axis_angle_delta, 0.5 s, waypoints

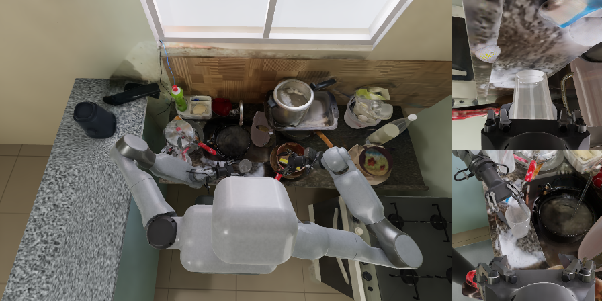R 334 -233 167, 16 59 -79, 97 -26 0, 88. L 342 -80 59, 30 -86 -41, 95 31 6, 62. Camera 13 9 1197, 35 1 -94, 3 -100 -1

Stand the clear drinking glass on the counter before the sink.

right position: 0.0 0.0 0.0; rotation: -0.29 -0.23 0.93 0.1; gripper: 8.9
left position: 0.0 -0.3 -0.3; rotation: 0.29 0.04 -0.96 0.2; gripper: 4.5
